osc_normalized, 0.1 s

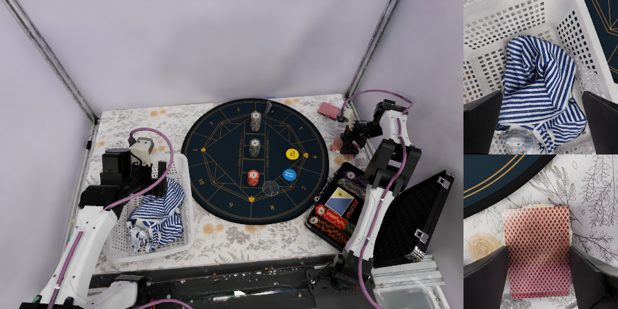R 476 -465 25, 32 53 -79, 83 -56 -4, 63. L 306 245 185, 67 -22 -71, -28 -96 3, 88. Camera -101 15 930, 54 -3 -84, -9 -100 -2

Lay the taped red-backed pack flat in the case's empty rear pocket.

[0.001, 0.001, 0.030, -0.001, -0.006, -0.026, -0.12, 0.000, 0.000, 0.000, 0.000, 0.000, 0.000, -1.00]
